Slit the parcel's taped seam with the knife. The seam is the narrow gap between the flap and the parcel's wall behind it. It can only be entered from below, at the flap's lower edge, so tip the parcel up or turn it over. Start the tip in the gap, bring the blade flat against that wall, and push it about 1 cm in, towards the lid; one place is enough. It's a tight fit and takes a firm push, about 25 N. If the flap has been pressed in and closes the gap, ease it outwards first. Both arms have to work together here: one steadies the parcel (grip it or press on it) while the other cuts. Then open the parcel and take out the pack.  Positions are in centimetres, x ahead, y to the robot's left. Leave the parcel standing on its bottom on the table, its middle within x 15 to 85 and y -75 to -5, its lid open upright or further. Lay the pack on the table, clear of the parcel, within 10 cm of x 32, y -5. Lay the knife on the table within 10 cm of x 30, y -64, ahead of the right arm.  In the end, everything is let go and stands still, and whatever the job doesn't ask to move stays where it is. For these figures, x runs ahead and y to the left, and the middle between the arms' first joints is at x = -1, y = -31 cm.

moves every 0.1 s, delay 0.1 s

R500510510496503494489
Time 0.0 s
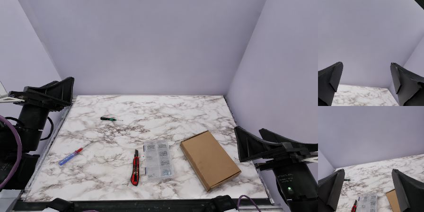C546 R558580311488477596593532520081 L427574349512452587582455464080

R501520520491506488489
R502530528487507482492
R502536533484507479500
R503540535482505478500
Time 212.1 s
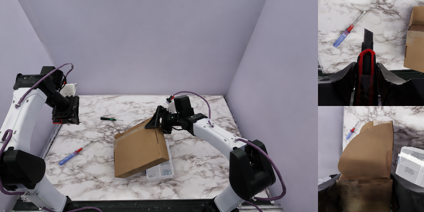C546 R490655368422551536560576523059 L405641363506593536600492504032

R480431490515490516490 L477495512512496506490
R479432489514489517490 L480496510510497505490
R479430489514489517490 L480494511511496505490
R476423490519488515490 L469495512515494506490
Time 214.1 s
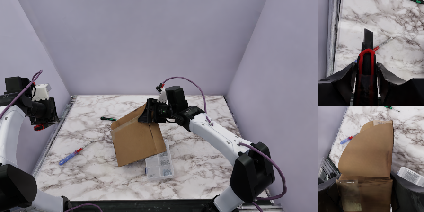C546 R483642370424547545565556551059 L382643364491580559598495522032

R476429486518487516490 L472487506515495508490
R479432487516488516490 L476489507513496507490
R479432486515488517490 L479492506511496506490
R479434486514488517490 L482489507511497507490
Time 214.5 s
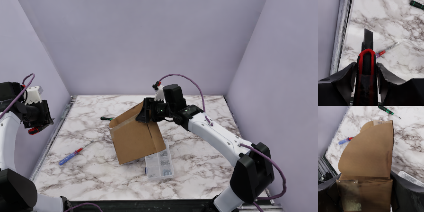C546 R481639370424545546565550557059 L376643363486576564596496526032

R475433486519487514490 L487490509510498506490
R475433486518487514490 L488491506508498506490
R470429486523485513490 L490490507508498505490
R468431487525484511490 L491490507507499505490
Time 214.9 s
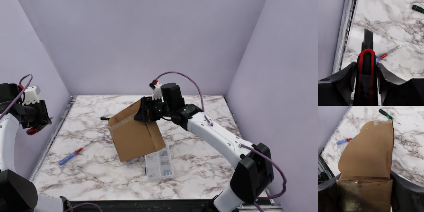C546 R479636370424543548564543564059 L374643363484574566596497527032

R466435488528484508490 L491491506507498505490
R463438488530483506490 L491491505506498505490
R463442489530483505490 L492492505506498504490
R464446490531484505490 L493493505505499504490
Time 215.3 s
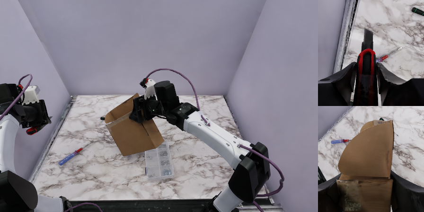C546 R474632369423541549561524575059 L374642364483572568596498527032

R464447490531485505490 L494496504503499503490
R463446488532485505490 L496499502
R461442488533486506490 L498500500
R460440488534487508490
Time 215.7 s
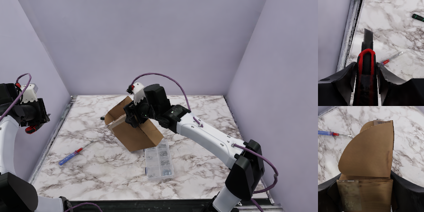C546 R468635368425543550555499583059 L372640365481568570596499527032

R466436491527488513490 L499502499
R466437491527489514490
R465443490527490512490
R461449487530490510490
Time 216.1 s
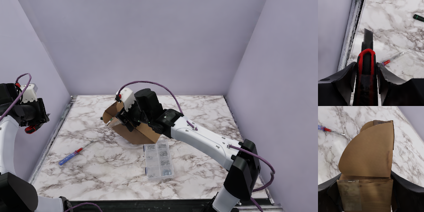C546 R463634366427540555548473584059 L372640365480568570596500528032

R458458482530489508490
R460465483530490506490
R462471485529492505490
R463473487529493505490
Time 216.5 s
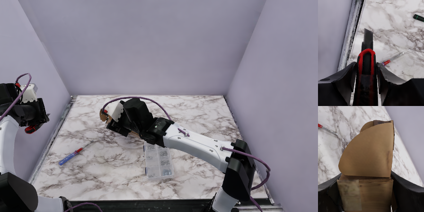C546 R456638362429538559537448577059 L372640365480568570596500528032

R463475486528494505490
R463476486527494504490
R462479486526494504490
R462481486525494504490
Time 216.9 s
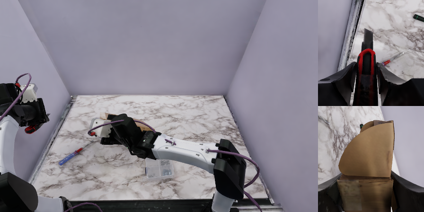C546 R451645359433537565525429566059 L372640365480568570596500528032

R463486485523495504490
R463490485522496503490
R464493484521497503490
R465495485521497503490
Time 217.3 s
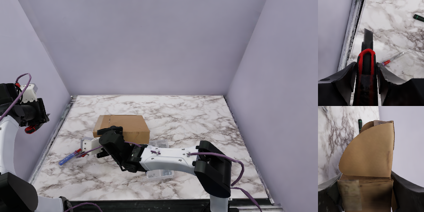C546 R445657355441536572506413548059 L372640365480568570596500528032

R471485488515497508490
R473486491514497509490
R475484492513498511490
R474484492512498512490
